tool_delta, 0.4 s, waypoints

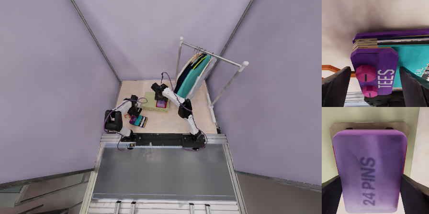R -16 838 527, 7 92 37, 98 -1 -18, 79. L -306 914 384, -6 100 2, 94 6 -34, 71. Camera 962, -3 88 47, 100 3 0

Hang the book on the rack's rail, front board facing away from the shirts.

R500499505501499499480 L499501506499498498467
